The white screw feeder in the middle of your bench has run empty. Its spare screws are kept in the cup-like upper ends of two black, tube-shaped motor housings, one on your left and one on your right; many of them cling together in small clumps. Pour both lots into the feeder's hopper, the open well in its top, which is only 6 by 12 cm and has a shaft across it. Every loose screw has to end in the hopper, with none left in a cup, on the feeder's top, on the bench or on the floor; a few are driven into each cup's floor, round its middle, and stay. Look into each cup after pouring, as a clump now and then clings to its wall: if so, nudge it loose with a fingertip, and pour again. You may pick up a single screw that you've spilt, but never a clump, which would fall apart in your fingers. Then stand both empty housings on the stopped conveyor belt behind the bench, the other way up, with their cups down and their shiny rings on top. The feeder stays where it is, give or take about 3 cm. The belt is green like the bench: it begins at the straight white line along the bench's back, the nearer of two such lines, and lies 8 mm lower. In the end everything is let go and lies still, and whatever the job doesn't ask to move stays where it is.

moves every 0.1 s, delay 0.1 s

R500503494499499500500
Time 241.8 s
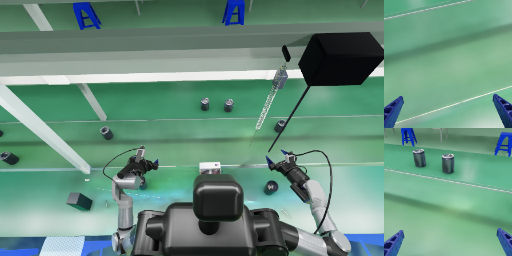C557 R615781389465526590593500537104e629736264 L430787385520560578597501474103e419771274

R501507488498497499500
R503515473496494498500
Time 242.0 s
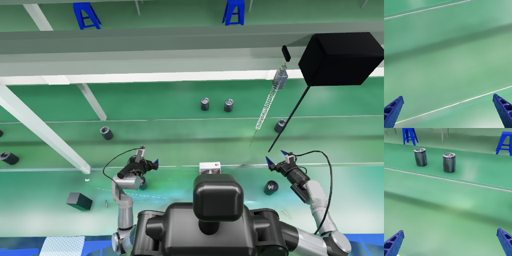C557 R614782388463527589592500538104e629736263 L430787385520560578597501474103e419771274

R505522461495492497500
R508529451493492496500
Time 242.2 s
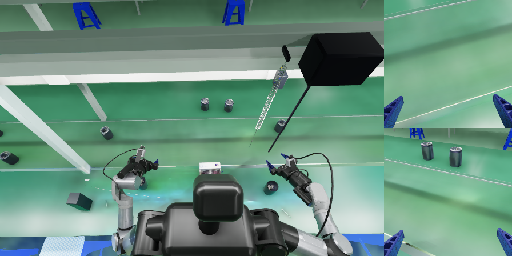C557 R614786381459530586590499544104e628735261 L430787385520560578597501474103e419771274

R509531445491491495500
R512532443490491494500
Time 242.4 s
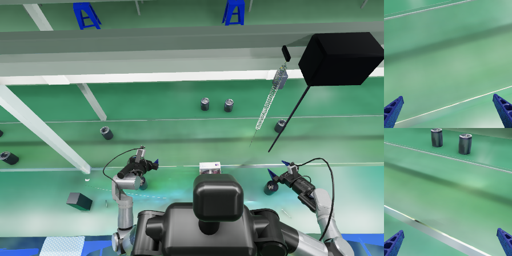C557 R616792371454535581587499550104e628733257 L430787385520560578597501474103e419771274

R514532444489493494500
R513529450489495494500
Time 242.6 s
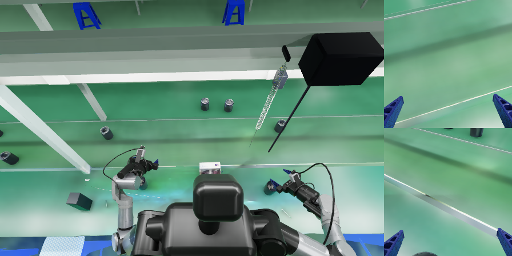C557 R618798359450543575583499555104e628731254 L430787385520560578597501474103e419771274

R512526455490495494500
R509517469494496496500
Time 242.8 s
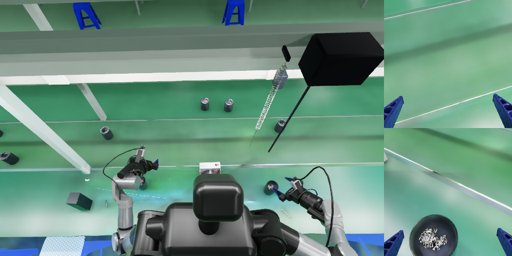C557 R621804349450551570581499559104e628728252 L430787385520560578597501474103e419771274

R506511480496498498500
R503505491
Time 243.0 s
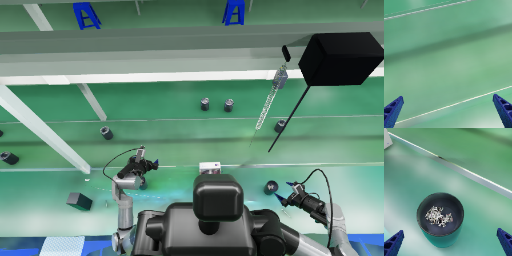C557 R623807344449555567579499561104e628727251 L430787385520560578597501474103e419771274

R501502496
hold
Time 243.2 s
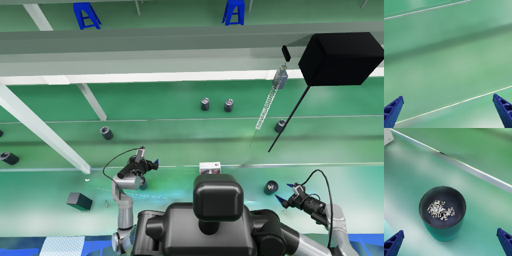C557 R623808342449556566579500561104e628727251 L430787385520560578597501474103e419771274

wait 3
R498504502
R496508504
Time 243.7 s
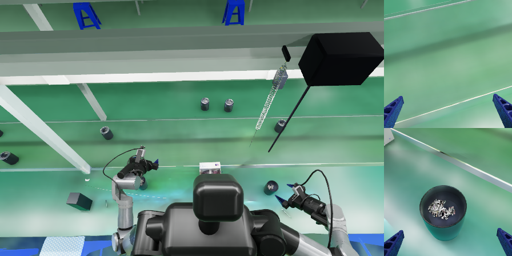C557 R623808342449556566579500561104e628727251 L430787385520560578597501474103e419771274

R490517509
R485525513
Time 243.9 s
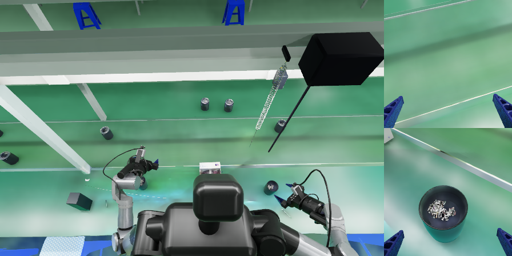C557 R622810343449556566579500561104e628729252 L430787385520560578597501474103e419771274

R482529515
R483530515
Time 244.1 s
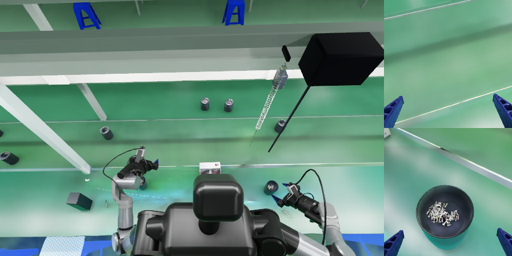C557 R619816346450556566579500561104e627733254 L430787385520560578597501474103e419771274

R487524513500500500485
R491518510500500500485
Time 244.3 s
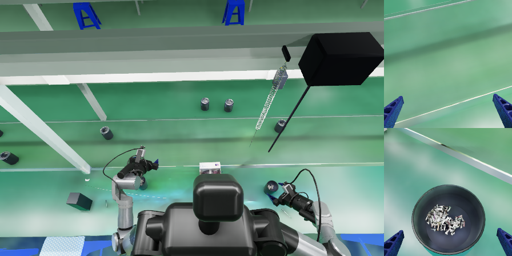C557 R615822349449556566579500561101e626737257 L430787385520560578597501474103e419771274

R495511506500500500492
R497507503
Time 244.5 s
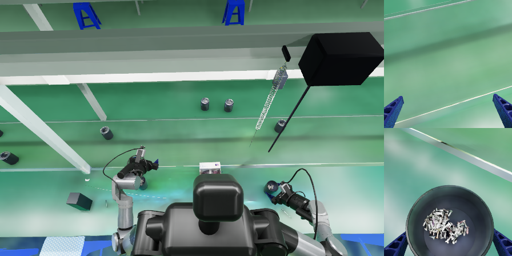C557 R614825350449556566579500561090e625740258 L430787385520560578597501474103e419771274

R499503502500500500460
R499502501500500500460
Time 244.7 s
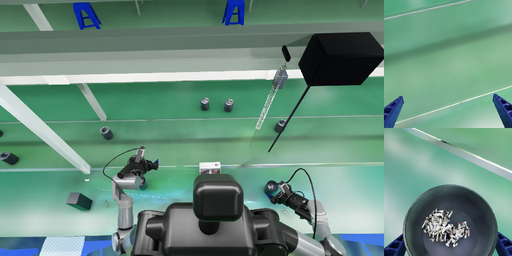C557 R613826351450556566579500561083e625741259 L430787385520560578597501474103e419771274

R500501500500500500471
R500501500500500500479
